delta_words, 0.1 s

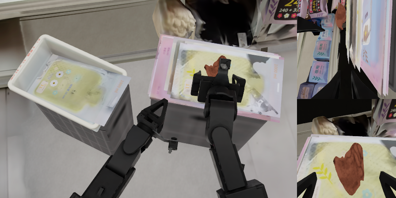R 192 943 441, 10 56 82, 99 0 -12, 92. L 45 1010 384, 57 -1 83, 2 100 0, 16. Camera 1542, 0 93 37, 100 0 0

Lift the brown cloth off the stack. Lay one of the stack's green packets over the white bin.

R right 0 close 1 L right 5 down 2 near 1 cw 1 open 1
